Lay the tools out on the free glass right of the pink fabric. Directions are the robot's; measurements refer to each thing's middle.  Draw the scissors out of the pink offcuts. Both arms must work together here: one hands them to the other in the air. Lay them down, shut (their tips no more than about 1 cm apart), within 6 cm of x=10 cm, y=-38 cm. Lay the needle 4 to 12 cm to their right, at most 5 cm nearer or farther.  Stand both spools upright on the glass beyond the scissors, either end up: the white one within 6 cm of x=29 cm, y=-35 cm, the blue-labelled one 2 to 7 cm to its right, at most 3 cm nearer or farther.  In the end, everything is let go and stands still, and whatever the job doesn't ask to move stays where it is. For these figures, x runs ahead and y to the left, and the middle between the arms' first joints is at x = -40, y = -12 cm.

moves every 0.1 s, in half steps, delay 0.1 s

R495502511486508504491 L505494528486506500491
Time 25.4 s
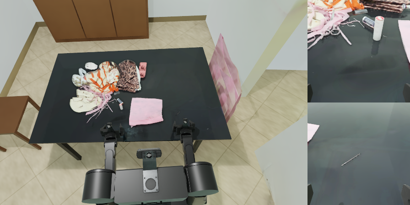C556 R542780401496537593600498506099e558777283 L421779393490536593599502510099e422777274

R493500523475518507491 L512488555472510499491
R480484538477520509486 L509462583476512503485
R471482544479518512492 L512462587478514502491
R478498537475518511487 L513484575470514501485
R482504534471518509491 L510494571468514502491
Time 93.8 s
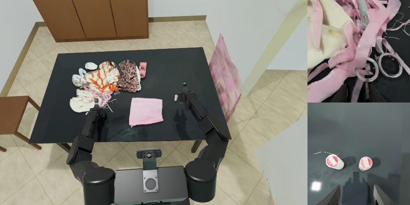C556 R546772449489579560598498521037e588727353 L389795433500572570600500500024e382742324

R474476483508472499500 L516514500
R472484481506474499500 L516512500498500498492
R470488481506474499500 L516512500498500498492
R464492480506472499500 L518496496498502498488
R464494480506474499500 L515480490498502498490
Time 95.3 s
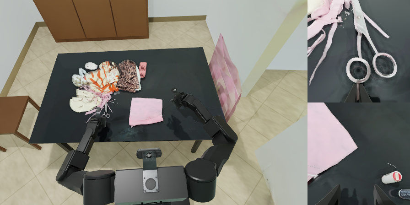C556 R525764437452570554566488574037e595724349 L398788410505573568600502492002e373745303

R468484487508476497500 L564458511509538507498
R471484489508476499500 L564456517509538509498
R468488487508474499500 L557450520511536511498
R471490489508476497500 L554456516511538511500
R467488490508476499500 L554460514511538511498
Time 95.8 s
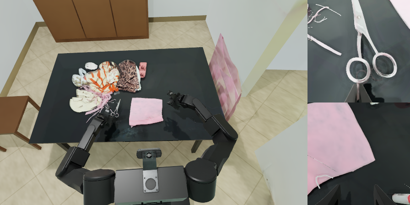C556 R517762431441567545546482587037e594721350 L414783411523571567591509460002e373743308

R465490490508474499500 L550464514509536511498
R467492492508476497500 L550462516507534509498
R467492494508476497500 L550466518507534509500
R458492489506474499500 L552470518507534509500
R455490491506474501500e472500521 L560472517507536507500
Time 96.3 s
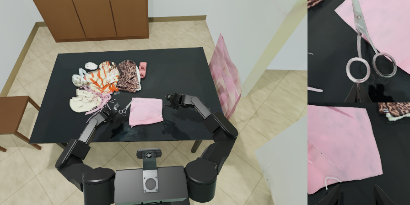C556 R511760426432565535523473594037e593718353 L430775414540570559568520429002e373736318

R455492491506474499500e470500521 L562472517507536507500
R455486493506476503500 L557470520507534509498
R457484493508476501500 L559468520507534507500
R459484491506476499500 L561468519507536507500
R454490487506474499500 L561472519507536509498
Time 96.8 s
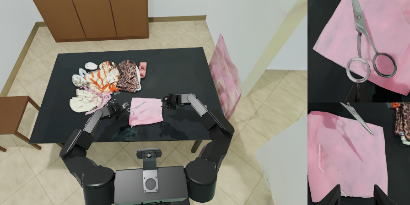C556 R504758422426563524503468595037e590717356 L444770416552571548542527413002e377731329

R456492489506476499500 L554474518507532507498e536478552
R461492492504480500500 L546476517505526506500e533482543
R469492495504484500500 L538478514504520502498
R476494501502492500500 L519484512504510502500
R484498502 L515486508502508502498
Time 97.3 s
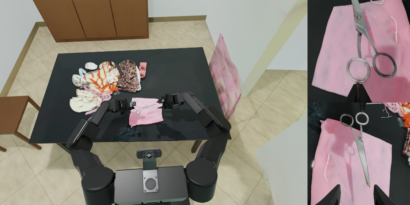C556 R497756418423563513484462591037e585714360 L457765418559573535514534407002e385726341

R486498504 L519490506502510502500
R486498504 L523484509502510502500
R486498504 L523480507504510502498
R486498504 L517484508504510502498
R490498503 L517488506502508502500
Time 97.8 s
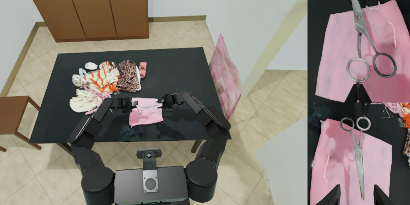C556 R497757419424563513484462591037e585714361 L460764419560574531506535406002e388723345

R496498502 L517488508502508502500
L517486506502508500498
L509488507
L503490506
L502494502
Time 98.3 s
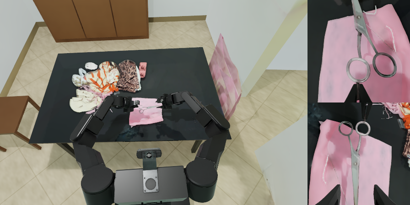C556 R496756419424563512484462591037e584714361 L463763420561574527499535406002e390721348

L504492502
L504492502
L504492502
L504492502
L504494502
L504496500
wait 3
R484514502498498502500
R468526504494496503500
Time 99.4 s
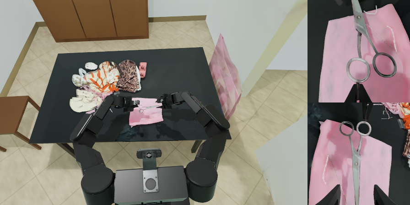C556 R495756419423563512484463591037e583714362 L463763420561574528499535406002e390721348

R460534503494496501500
R468530504494498501500
R480524504
R495518507
R492516501498498500500
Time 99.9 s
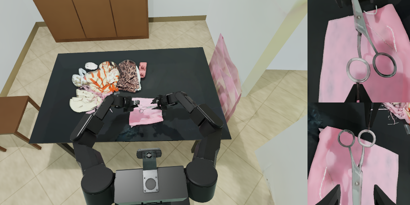C556 R487762419422562507481466592037e576716365 L463763420561574528499535406002e390721348

R492518501
R488516501496500500500
R488512501
R490512503
R490514501498498500500
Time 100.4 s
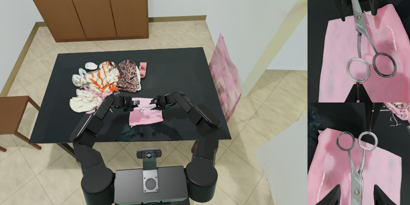C556 R485764420421561505481467593037e572716366 L463763420561574528499535406002e390721348

R494512501
R498508502
hold
R502502502
R502502502
R502500502500502500492
R502500502500500500492
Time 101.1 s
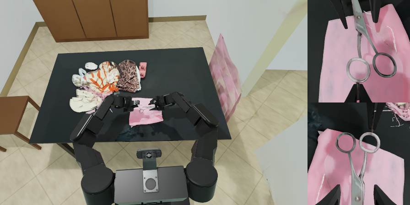C556 R483766420421561504480468593035e570717367 L463763420561574528499535406002e390721348

R502500500500500500485
R502500502500502500485
R502500500500500500485
R502500498500500500490
R500500500500500502491
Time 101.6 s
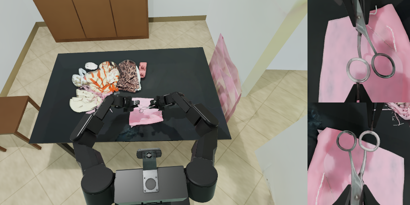C556 R483766420421562504480468593013e570717367 L463763420561574528499535406002e390721348

R502500500500500500491
R500500498498500500495
R500500500500500500495
R500500500500500500495 L498500500500500500522
L498500500500500500522
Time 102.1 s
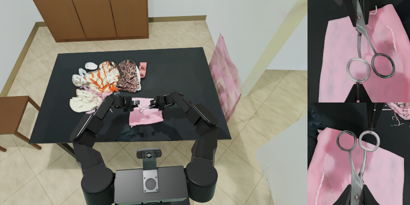C556 R484766420421562504480468593013e570717367 L463763420561574528499535406005e390721348

L500500500500500500515
L498500500
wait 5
R530500501500504500490 L479486492498494498500
R561498501498508502490 L460470484495490494500
R563496503498510502490 L458466487499492494500
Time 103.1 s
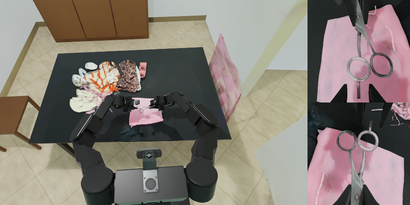C556 R485766420421561505481468593013e572717366 L462761419561574527501534406023e389721347

R568508500496518500490 L448484486495484493500
R553512488494522503490 L457492479488480485500
R548516480494528505490 L449502476486476485500
R552520480493534505490 L443506478484472486500
R546518477493532505490 L445506478486472483500
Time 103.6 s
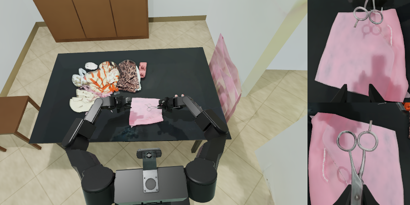C556 R500768421423561519503473596012e584722357 L451756416563570532521525405023e380722339

R541516475494532505490 L449506478486472483500
R540512477495532507490e541544439 L449504478484474484500
R541514475493532507490e537542437 L449502478486474483500
R540516477493534507490 L449502480486472483500
R542514479494532505490 L451504475484472484500
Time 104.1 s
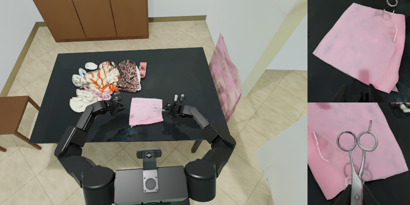C556 R511774418431560539535480592012e595732343 L439757414565565540548507412023e373725328

R542510479494532505490 L470504481491486493500
R542512479493532505490 L490500487
R540512477493532505490 L501496494
R542514477493534505490 L502496496
R540512477494532505490 L502496496
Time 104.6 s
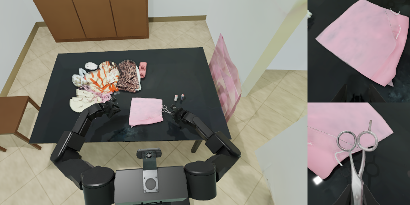C556 R522779415445562556563488576012e600738331 L434758412564564543556499417023e369726323

R542512479494532505490 L500498496
R542512481493534505490e505530451
R542512481493534505490e501532452 L496500498
R536512482495534507490 L496502498
R530512481495532507490
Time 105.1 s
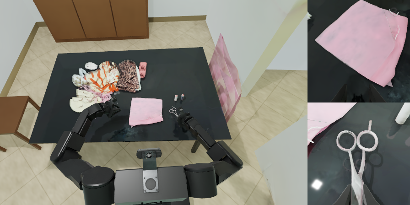C556 R536784412464565567586494551012e602744321 L434757411564564543556500417023e369726323

R522514483495528507490
R519518486497524506490
R509510491498514504490
R505514491498506502490
R506512497500506502490
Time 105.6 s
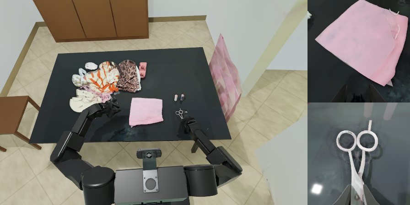C556 R544789409477568570595499532012e602748314 L434757411564564543556500417023e369726322

R510520497500508502490
R504518496
R504520496
R506520499
R504522500
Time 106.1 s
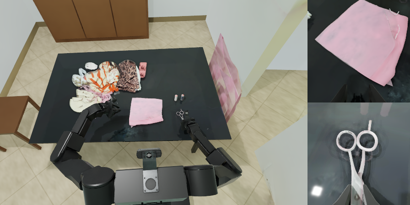C556 R546791409479567571596499529012e601749313 L434757411564564543556500417023e369726322

R504524498
R502524498
R500520496
R500514496
R496510496
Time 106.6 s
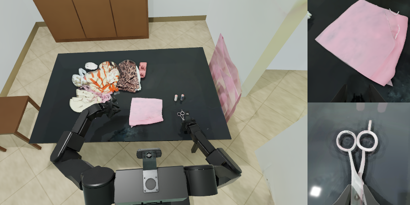C556 R547794409480567571596499528012e601749313 L434757411564564543556500417023e369726322

R496508496
R496508496
R496508496
R498506498
hold
hold
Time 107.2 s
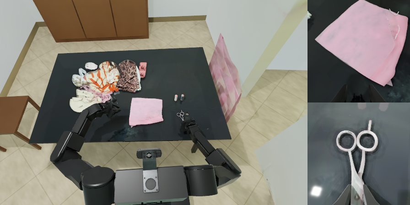C556 R547795409479567571596499528012e601750313 L434757411564564543556500417023e369726322

hold
R500502500498502500520
R500502500498502500520
R498500500500500500517
hold
hold
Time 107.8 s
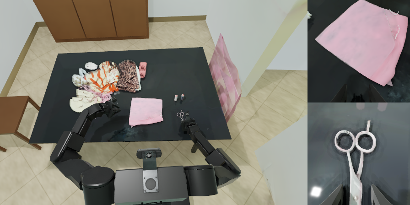C556 R547795409480567571596500527031e601750312 L434757411564564543556500417023e369726322

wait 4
R501470488
R501440476
R498406466
R509382469506498501500
R511372471508498499500
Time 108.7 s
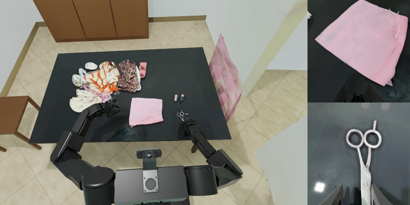C556 R546787404480569569596501527031e602749311 L434757411564564543556500417023e369726322

R504374463506496501500
R497416476506496501500e519484486
R501456492506496499500e507496489
R504490496
R504496496
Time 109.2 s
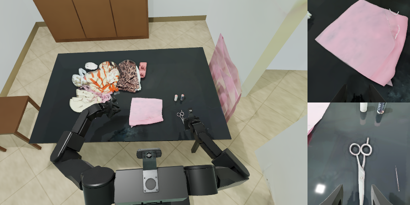C556 R547769399480568571596500528031e608743308 L434757411564564543556500417023e369726322

R504494498
R504494500
R502494498
R502496498
R500496498
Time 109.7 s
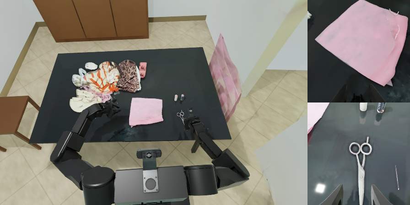C556 R547769399480568571596500527031e608743308 L434757411564564543556500417023e369726322

hold
hold
hold
hold
hold
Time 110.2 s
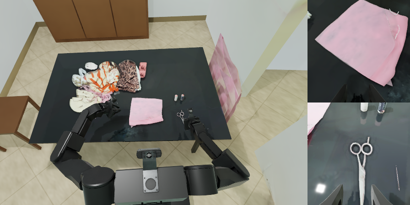C556 R547768399479568571596500528031e608744308 L434757411564564543556500417023e369726322

hold
hold
hold
hold
hold
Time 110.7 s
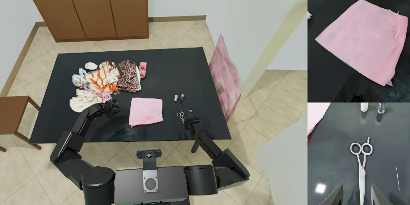C556 R547768399479568571596500528031e608744308 L434757411564564543556500417023e369726322

done
